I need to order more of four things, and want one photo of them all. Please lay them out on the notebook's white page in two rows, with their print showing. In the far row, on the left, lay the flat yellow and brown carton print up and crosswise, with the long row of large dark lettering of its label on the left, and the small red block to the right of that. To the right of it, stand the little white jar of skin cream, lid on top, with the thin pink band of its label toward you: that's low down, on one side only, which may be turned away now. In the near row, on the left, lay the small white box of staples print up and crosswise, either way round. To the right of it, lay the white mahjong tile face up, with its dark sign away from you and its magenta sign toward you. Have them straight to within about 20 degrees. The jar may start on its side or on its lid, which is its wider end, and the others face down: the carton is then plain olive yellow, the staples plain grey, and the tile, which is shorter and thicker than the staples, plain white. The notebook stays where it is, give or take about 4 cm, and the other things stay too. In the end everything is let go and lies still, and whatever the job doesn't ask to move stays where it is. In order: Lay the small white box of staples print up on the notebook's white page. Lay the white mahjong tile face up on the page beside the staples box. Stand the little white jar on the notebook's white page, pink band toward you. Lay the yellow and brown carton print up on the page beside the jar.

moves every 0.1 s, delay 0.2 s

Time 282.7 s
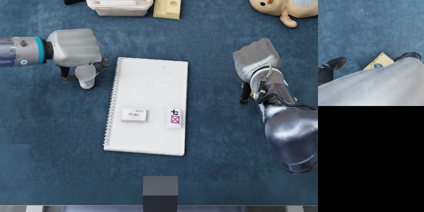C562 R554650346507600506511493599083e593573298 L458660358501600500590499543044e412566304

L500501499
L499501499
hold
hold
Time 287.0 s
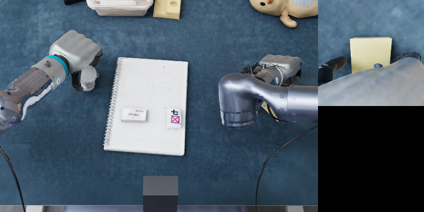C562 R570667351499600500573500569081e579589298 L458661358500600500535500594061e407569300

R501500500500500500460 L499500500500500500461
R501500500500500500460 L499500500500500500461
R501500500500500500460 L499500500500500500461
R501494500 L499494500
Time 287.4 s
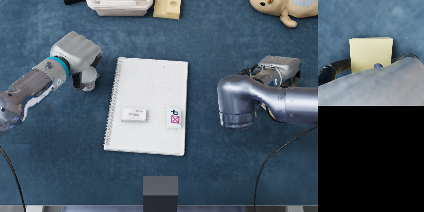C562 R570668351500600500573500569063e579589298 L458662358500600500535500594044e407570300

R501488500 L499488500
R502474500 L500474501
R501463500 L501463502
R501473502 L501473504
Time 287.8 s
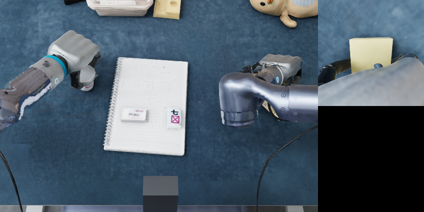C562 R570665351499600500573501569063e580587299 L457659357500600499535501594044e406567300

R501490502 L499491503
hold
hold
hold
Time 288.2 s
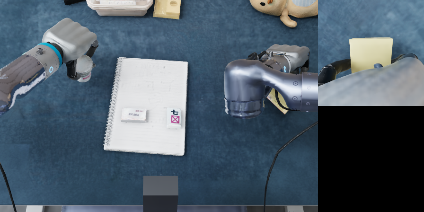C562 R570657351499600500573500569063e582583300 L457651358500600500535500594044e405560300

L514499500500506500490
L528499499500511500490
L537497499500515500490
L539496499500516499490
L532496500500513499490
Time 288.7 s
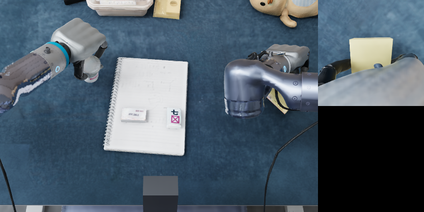C562 R570657351499600500573500569063e582583300 L464651357500600499544501590044e407560302

L533496499500513500490
L536495499500514500490
L533494499500513499490
L532495499500513499490
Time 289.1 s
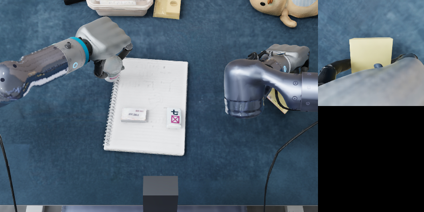C562 R570657351499600500573500569063e582583300 L477650357500600499560501580044e411559305

L535496499500514500490
L534495498500513500490
L533496498500513500490
L535497499500514500490
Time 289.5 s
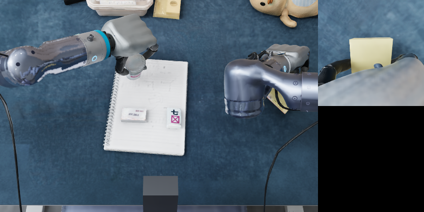C562 R570657351499600500573500569063e582583300 L490648357500600499574501567044e415559307

L532497498501513500490
L532499497501514500490
L535500498500515500490
L530501498499513500490
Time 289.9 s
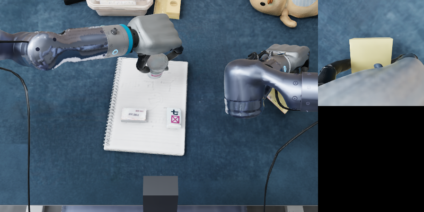C562 R570657351499600500573500569063e582583300 L503647357500600499585500553044e419565308

L523510498499511499490e517554484
L518516498498511499490
L515517495497509499490
L514510495497507498490
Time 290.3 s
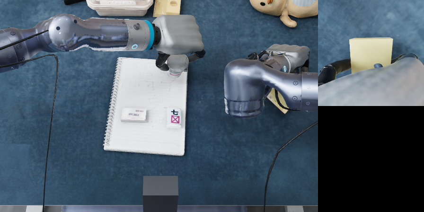C562 R570657351499600500573500569063e582583300 L513649358499600501593500536044e423583305

L508509496498504499490
L502508498
L499508499
L499507500
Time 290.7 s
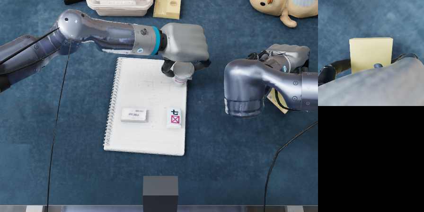C562 R570657351499600500573500569063e582583300 L517655356500600499596501528044e430591303

L499507500
L499506500
L499506500
L499504500
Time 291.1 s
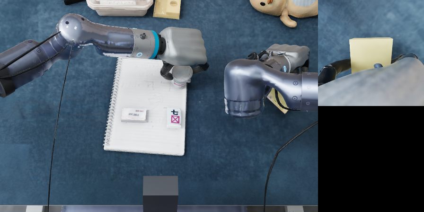C562 R570657351499600500573500569063e582583300 L516658357499600499596501528044e431593302

hold
hold
hold
hold
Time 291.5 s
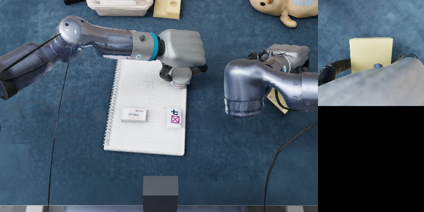C562 R570657351499600500573500569063e583583300 L516659357500600499596501528044e432594301

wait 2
R500495500505500505490 L500499500500500500529
R499489500510499511490 L500498500500500500529
R501487498512499514490 L500498500500500500524
R500488498512499514490 L499499500501500500506
R498489498512498514490 L499488500
R497489498512498514490 L499477500
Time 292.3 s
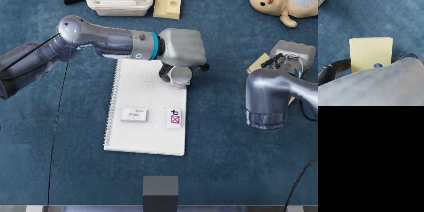C562 R569652352483598514572502569063e592582295 L516658356500600499596500528061e431593301

R496490497512497515490 L498476502497496499506
R495490497512497515490 L498481502494491497506
R494491497511497514490 L498484502493488496507
R492491498511496514490 L498485501493487495506
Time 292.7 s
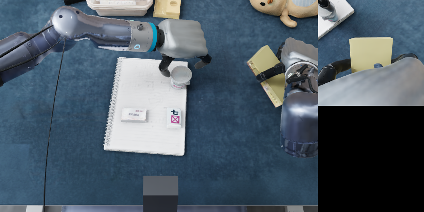C562 R567647352462587531569505572063e602582284 L516650356503600494594499533063e427589303

R491492497511495515490 L496486502493487495507
R492492496511495515490 L496486502492487496506e489468511
R491493496510495515490 L496486502492487496507e493459514
R490493497509495515490 L498484501493487495506
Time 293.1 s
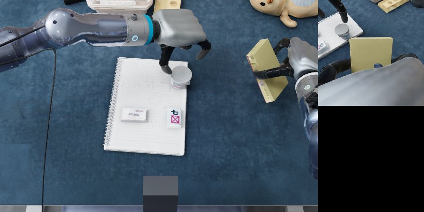C562 R563642351442570541564507577062e609582272 L516644356514597482586497551067e422581305

R489494497509494515490 L498485501492487495507
R489494497509494515490 L498485501492487495506
R489495496508494515490 L498485501492486495507
R487494496507494515490 L498485500491486495506
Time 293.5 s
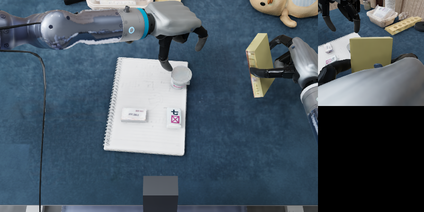C562 R559638351425548546556510582063e612583261 L515638356525593474575498566072e421565310

R487495497506494515490 L498484500491486495507
R486494497506493516490 L498484500491486495506
R486494497505493516490 L498484500491486495507
R485494497505494516490 L498485500491486494506
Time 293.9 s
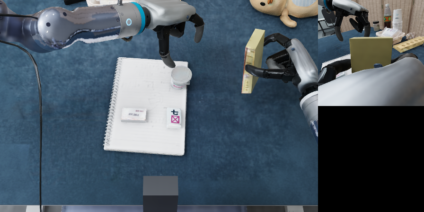C562 R554634351412522543546514587063e611586256 L515631355538587468561503579077e424552312

R485495497504494517490 L499485499491486494507
R483493498503494517490 L499485498490486495506
R484493498502495517490 L500484498490486495500
R484492498502495518490 L500485498491486495500
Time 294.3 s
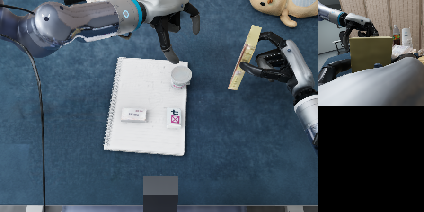C562 R548631350407496536535519592063e609589257 L515625354552578465545510589082e427544312

R484492498501496518490 L501486497491486495500
R483491498501496518490 L503486497491486495500
R484491498500497519490 L507490496491486494500
R484491498500497518490 L510495494491486494500
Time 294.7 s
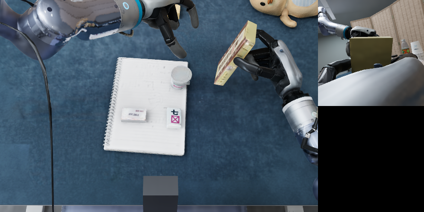C562 R543627349409471530523526594063e606593260 L516619353565569467528520594083e431537311

R485490498500498519490 L515504492492488495500e524499504
R486491498499499518490 L518509492493490496500e526505506
R490495498499499511490 L511509495496495499500
R495498499500499504490 L509507498
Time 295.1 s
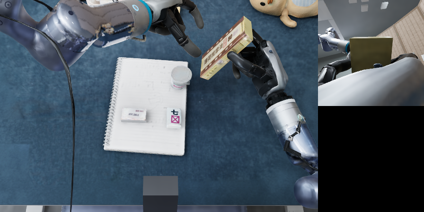C562 R537622349420447528512531594063e601598263 L521618351576559472513530595083e437535312

L510506498
L511507496
L508505498
L505502499
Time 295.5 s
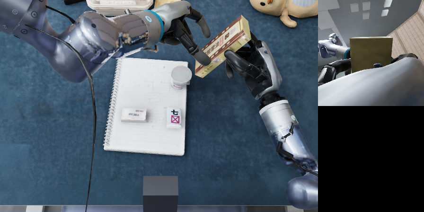C562 R535621349423442527510532594063e599600263 L524622349577558472510532594083e443537314

L504502499
L505502499
L506503498
L505501499
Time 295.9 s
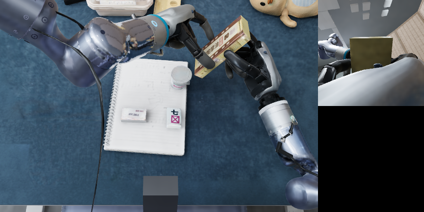C562 R535621349423442527509532594062e599600263 L526623348577558472510532594083e445539314

L504501499500500500489
L504501499501500500489
L503501499501500500460
L501500500500500500460
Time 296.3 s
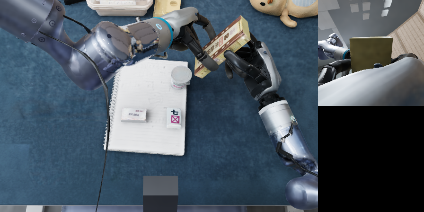C562 R535621349423442527509532594062e599600263 L528624348577558472510532594081e447540315

L501499500500500500460
L501499500500500500460
L501499500500500500460
hold
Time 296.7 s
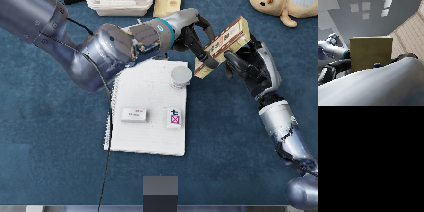C562 R535621349423442527509532594063e599600263 L528625348577558473509532594063e447540315

hold
hold
hold
R500501500500500500527
R500501500500500500527
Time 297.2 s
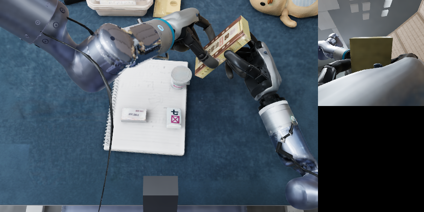C562 R535621349423442527509532594063e599600263 L528625348577558473509532594063e447540315

R500500500500500500523
R501500500500501500506
hold
hold
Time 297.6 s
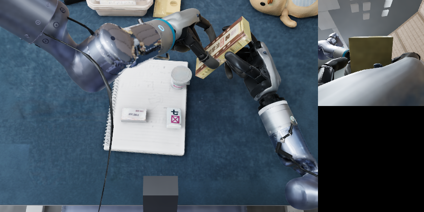C562 R535621348423442527509531594079e599600263 L529625347577558472509532594063e447540315

hold
R508505498 L490492504501500501490
R513510496 L480483507502500503490
R512511495501499497505 L473479510503501508490
R509508496502497494505 L471479508504501511490
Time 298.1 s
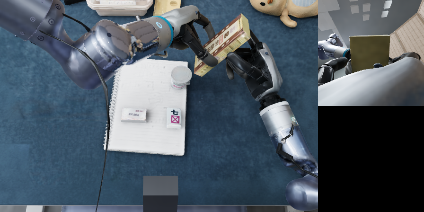C562 R537622348424441528510532594079e599600263 L527622348576559473509531595063e446537314

R507505497503497493500 L475479507505501511490
R506504498503497492505 L471488507505501511490
R504504497504497492505 L467494508504502512490
R505503498504497492500 L466498507504501512490
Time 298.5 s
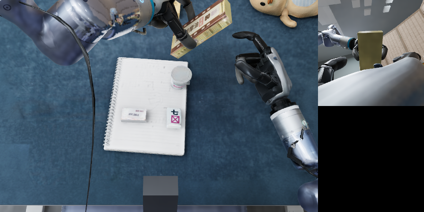C562 R541626347419446524509529595082e600599264 L516614352566571476507526596063e443525309

R505503498503496492506 L470507506504501511490
R505503499503496492505 L471519505505502512490
R505503499504497492500 L472522506505501512490
R505502499504497492505 L476527505505501512490
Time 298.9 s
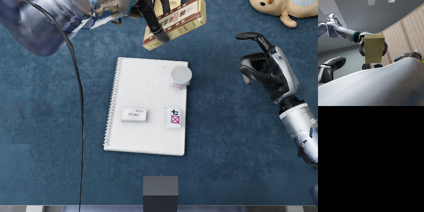C562 R543627346413454518508523597086e602597265 L503614355553582480505520598063e442520306

R506502499504496492505 L479531504505502512490
R506502499504496492500 L481532503504502512490
R505503499504496491506 L483532504505501512490
R505503499503497492506 L486534503505501512490
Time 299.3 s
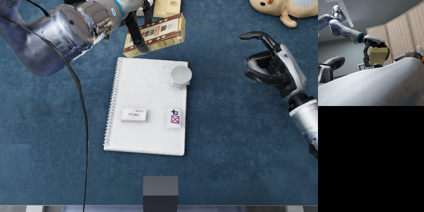C562 R546628346408463512506517598088e603595267 L494625357538591485504514599063e445526309

R505502499503497492500 L487535501505502512490
R505502499504496492500 L490534502505502512490
R506502500504496491500 L492536502505502513490
R506503499504497492500 L493535500505502512490
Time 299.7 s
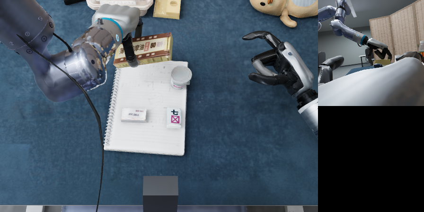C562 R548629346404473507504512599091e604593269 L488639358523597491504508600063e453538314

R506502499503497492500 L496534499504501511490e519538501
R504502499503497493500 L499530499504501509490
R504502500503497494500 L501526498503500506490
R502502499502497495500 L499522498502501506490
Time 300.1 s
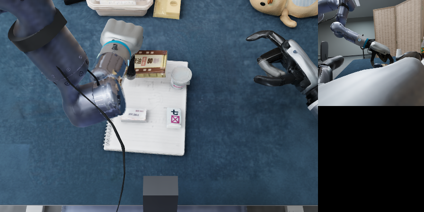C562 R551630346402483502501507600091e604591271 L487652359507600498505502600063e461552315

R501501499501498496500 L498514500501501504490
R501501499502498496500 L500511499
R502501500502498496500 L501511499
R502501500502498496500 L501511498
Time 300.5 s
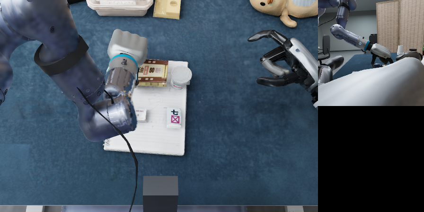C562 R553631346401489499499505600091e604590272 L487659359501600500506500600062e466560314

R501501499501498497500 L500509499
R501501499501499497500 L500508499
R501501499502499497500 L501509498
R502501499502498497500 L501509498
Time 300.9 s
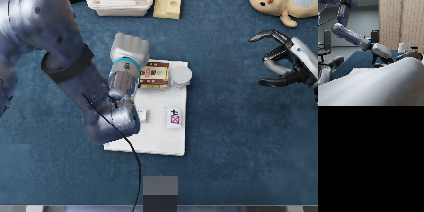C562 R554631346400494497497503600091e605589273 L488662359501600501506499600062e467563313

R501501500501498497500 L500507498
L499504499
L499502500
L498501499
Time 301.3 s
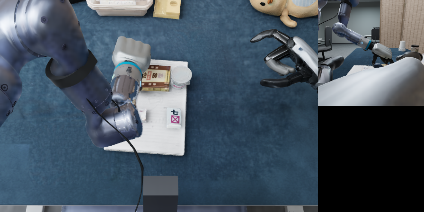C562 R554631346400497496496501600091e605589273 L489665359501600500506500600062e467566312

L498502499
L498502499
hold
hold
hold
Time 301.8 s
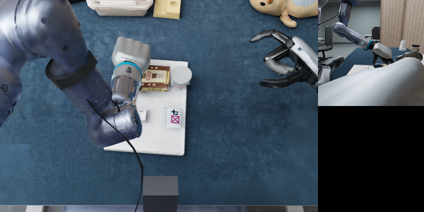C562 R554631346400497495495501600092e605589273 L489665359501600500506500600062e467566312

L500499499500500500528
L500497500500500500528
L500497500500500500523
L500498501500499500506
L501487500500501500500
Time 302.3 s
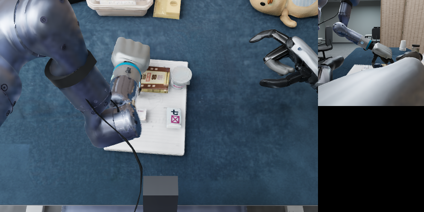C562 R554631346400498495495501600092e605589273 L488665359500600500506500600077e467565313

L501474500500503500500
L492468498501510500506
L483470493501516499506
L472480490500518500508
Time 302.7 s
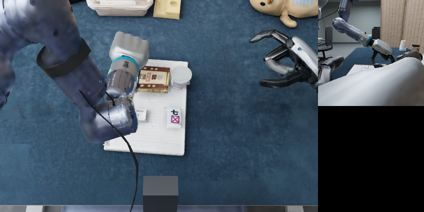C562 R554631346400498495495501600092e605589273 L488659358500600500511500599079e465560314

L468487489501518500507
L479494492500511500505
L479496491500512501507
L476494488500516500507
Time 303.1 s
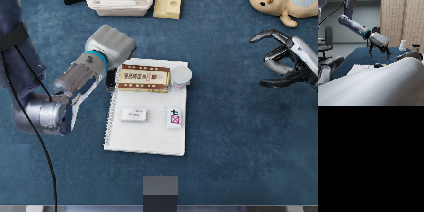C562 R554631346400498495495501600092e605589273 L477652354500600500533500594085e452551316

L477498490500511501505e469496499
L479495490500512500506e469494497
L476492487500516499506
L477495492500510501505
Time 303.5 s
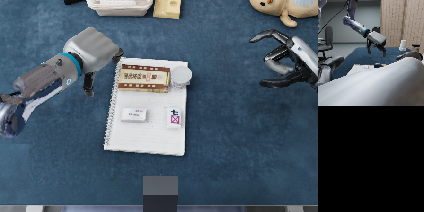C562 R554631346400498495495501600092e605589273 L469650349500600500549500587089e441548316

L484487492500512500500
L485476492500517499500
L484461496501512501500
L495452497500506501500
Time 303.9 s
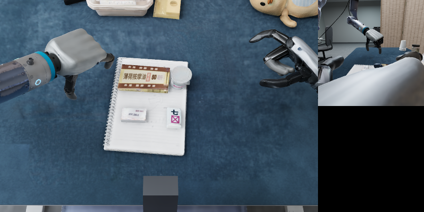C562 R554631346400498495495501600092e605589273 L462645345501600499565500576091e432543313

L502467501
L500489502
hold
hold
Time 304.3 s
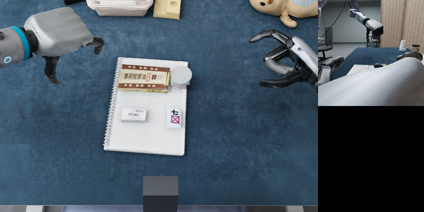C562 R554631346400498495495501600092e605589273 L459631345500600500571500571091e430529309

hold
hold
hold
hold
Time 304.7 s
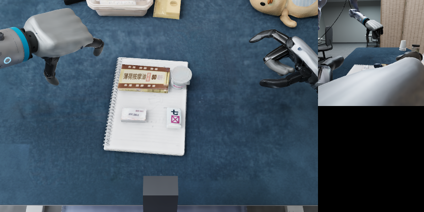C562 R554631346400498495495501600092e605589273 L459632345500600500571500571091e430529309

hold
hold
hold
hold
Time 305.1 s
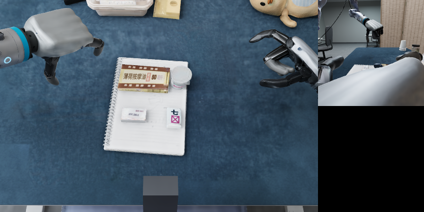C562 R554631346400498495495501600092e605589273 L459632345500600500571500571091e430529308

hold
hold
hold
hold
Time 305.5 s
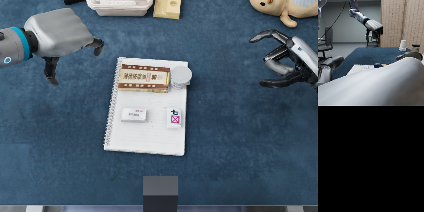C562 R554631346400498495495501600092e605589273 L459632345500600500571500571091e430529308

done
